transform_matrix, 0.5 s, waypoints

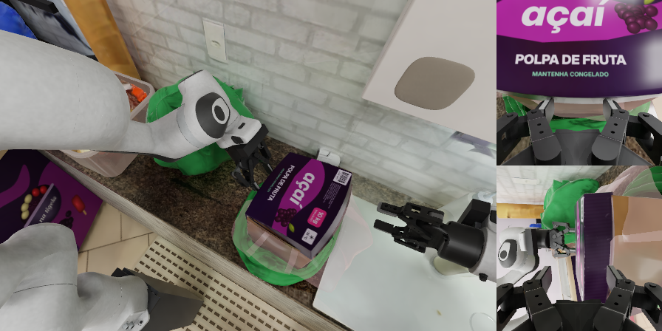R 455 -188 298, 6 93 -35, -3 -35 -94, 66. L 462 105 200, -5 -62 -78, -100 8 0, 59. Camera 158 -13 793, 46 25 -85, 49 -87 1
right matrix: 0.998 -0.027 0.065 0.455 -0.070 -0.348 0.935 -0.188 -0.003 -0.937 -0.349 0.298; gripper: 0.066
left matrix: -0.063 -0.997 -0.053 0.462 -0.779 0.082 -0.621 0.105 0.624 0.003 -0.782 0.200; gripper: 0.059

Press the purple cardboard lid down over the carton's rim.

right matrix: 0.998 -0.032 0.061 0.453 -0.068 -0.354 0.933 -0.189 -0.008 -0.935 -0.356 0.299
left matrix: -0.059 -0.997 -0.051 0.461 -0.779 0.078 -0.622 0.094 0.624 0.003 -0.782 0.201; gripper: 0.060
